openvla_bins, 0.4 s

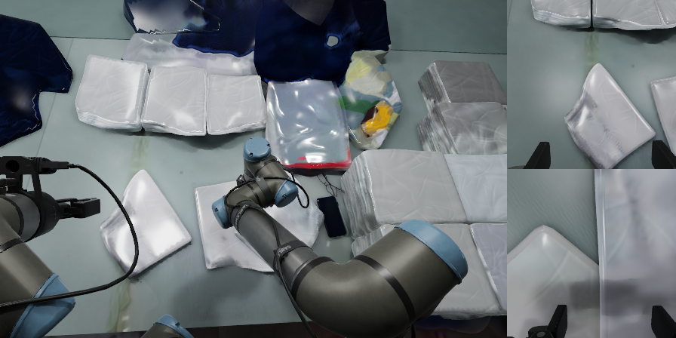R 11 111 1081, 3 53 85, 84 45 -30, 75. L -371 69 622, -10 -3 99, 100 -1 10, 87. Camera 1051, 9 -45 -89

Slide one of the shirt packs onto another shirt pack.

128 128 128 128 128 128 53 128 128 128 128 128 128 254
